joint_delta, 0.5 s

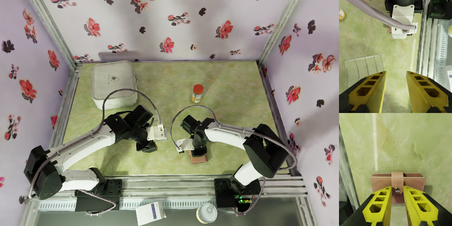R joints 44 88 45 -45 -3 -51, 163 -130 30, -2 6 -100, 99 11 -1, 20. L joints -49 72 55 -48 16 31, 158 58 152, 6 -48 -87, -99 -12 1, 36. Camera -170 0 972, 50 -1 -87, -1 -100 0

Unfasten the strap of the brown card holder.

R489485508483489501514 L500500500500500500499
